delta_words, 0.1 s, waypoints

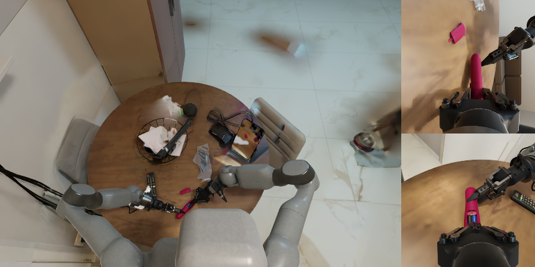R -82 1293 290, -65 70 -30, -65 -31 69, 0. L -128 1298 244, 89 41 -20, 40 -91 -13, 27. Camera 1325, -2 87 50, 100 2 0

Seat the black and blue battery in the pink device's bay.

R left 2 down 4 away 2 ccw 1 L right 0 tipaway 0 close 27
